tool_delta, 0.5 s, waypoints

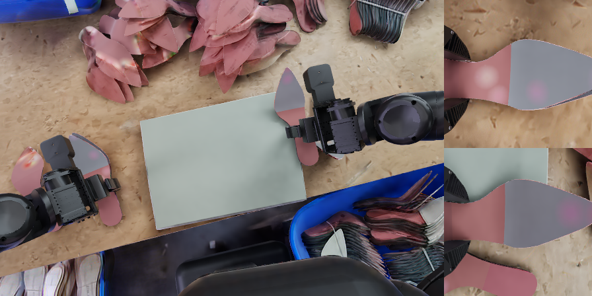R 207 696 267, -8 94 33, 97 -1 25, 49. L -305 736 108, -9 98 18, 90 1 44, 48. Camera 760, 0 96 29, 100 0 0

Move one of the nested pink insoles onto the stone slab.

R502483493499500505479 L503500492500499500479
